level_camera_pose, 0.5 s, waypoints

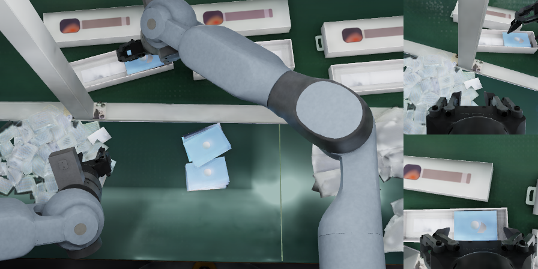R -127 1216 459, -24 96 15, 94 19 27, 95. L -228 1160 227, -8 85 52, 96 -6 26, 42. Camera 1265, 0 97 22, 100 0 0
R468804365476596515594519527095 L443790307492585552596494526042

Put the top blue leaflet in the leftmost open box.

R483788352476596516594519527095 L443790307492585552597494524042
